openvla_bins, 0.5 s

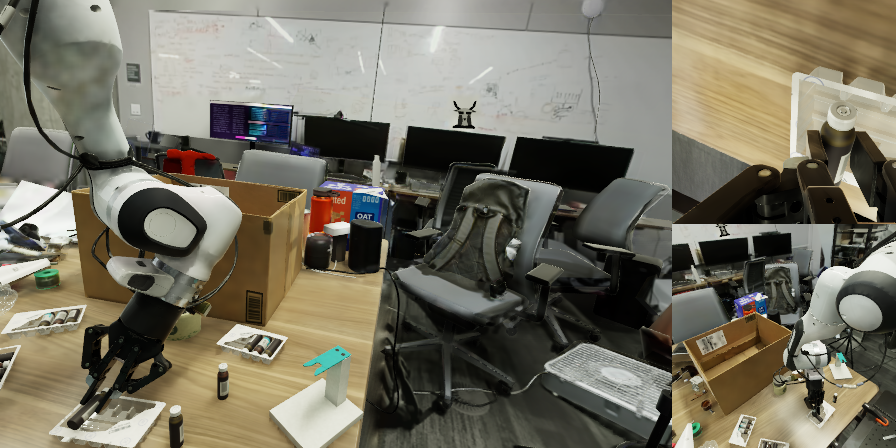R -349 255 488, -50 85 -16, 86 51 4, 17. Camera 449, 9 -96 -27

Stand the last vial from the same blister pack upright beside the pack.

153 115 128 198 107 138 1
